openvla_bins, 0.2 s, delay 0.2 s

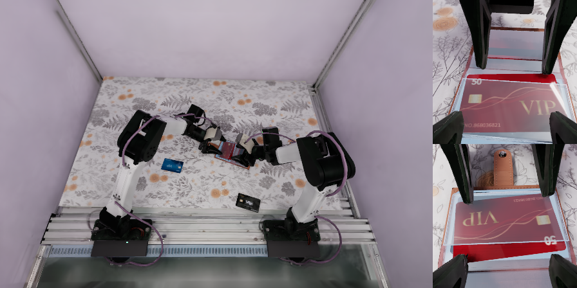R 88 36 941, -76 2 65, 38 -80 47, 62. L 23 9 949, 85 44 29, -27 83 -48, 66. Camera 850, 4 -49 -87

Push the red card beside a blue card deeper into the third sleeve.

128 128 128 128 128 128 168 128 128 128 128 129 128 178
